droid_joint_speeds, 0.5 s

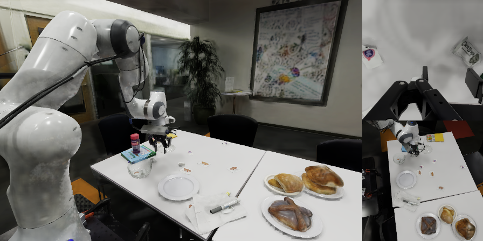R joints 10 37 6 -111 -4 148 2, 595 179 66, 0 1 -100, -26 97 1, 56. Camera -99 -463 534, 78 55 -29, 57 -82 -3

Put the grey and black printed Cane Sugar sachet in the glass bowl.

[-0.06, 0.02, 0.14, 0.02, -0.16, -0.04, -0.52, 0.36]
